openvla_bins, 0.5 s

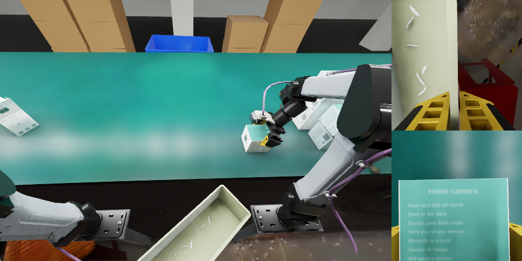R 271 17 621, -47 59 65, -3 -75 66, 92. L -57 395 320, 17 55 82, 64 57 -51, 5. Camera 546, 2 -65 -76

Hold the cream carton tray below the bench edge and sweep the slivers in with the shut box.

129 103 100 128 128 128 255 131 75 112 126 125 123 0
